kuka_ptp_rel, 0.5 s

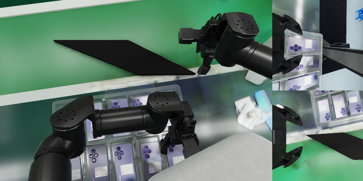R joints -67 -42 77 -91 6 57 75, 505 -249 111, 1 4 -100, 98 -19 0, 92. L joints 121 170 82 -93 -11 -4 -81, 152 -96 45, -46 0 -89, 0 100 0, 90. Camera 169 72 878, 31 -5 -95, -15 -99 0

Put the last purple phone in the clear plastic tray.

R: GRIP(92.3)
L: PTP_REL {A1 -1.16, A2 -0.90, A3 1.34, A4 -3.68, A5 1.25, A6 2.27, A7 -1.74}
L: GRIP(92.4)
